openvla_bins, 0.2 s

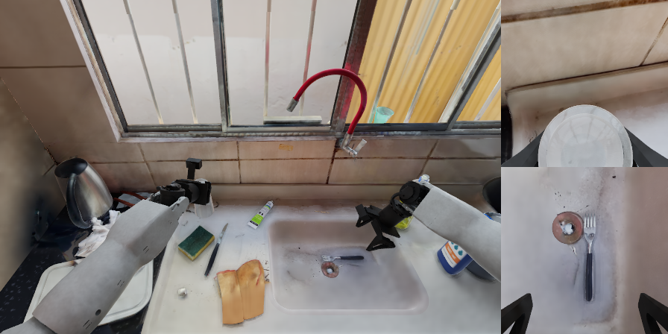R 376 227 814, -44 70 56, -1 -63 78, 89. L -167 73 842, 17 -6 98, 98 13 -17, 56. Base. Camera 843, 0 -77 -64

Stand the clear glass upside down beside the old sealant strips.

133 136 137 129 128 124 254 124 124 127 129 127 129 43 128 128 128
